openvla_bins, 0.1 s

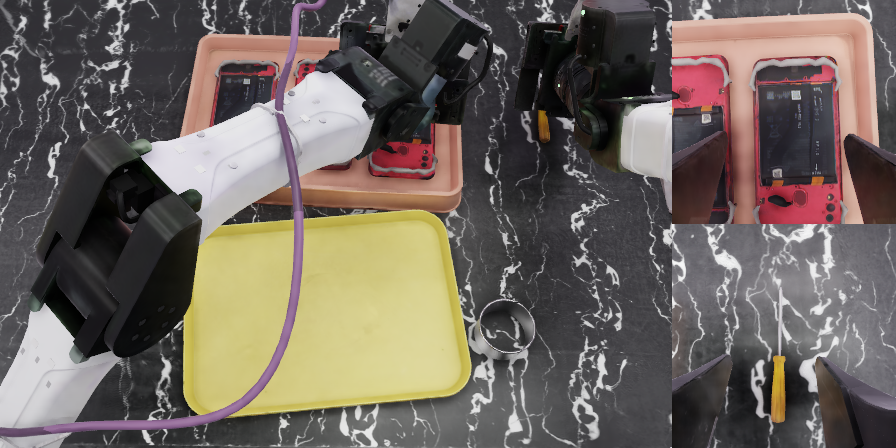R 268 -175 807, 6 -50 86, 100 6 -3, 62. L 75 -161 785, 8 -44 89, 99 9 -4, 90. Camera 710, 0 -44 -90

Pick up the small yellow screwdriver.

128 128 128 128 128 128 176 130 128 129 128 128 128 255
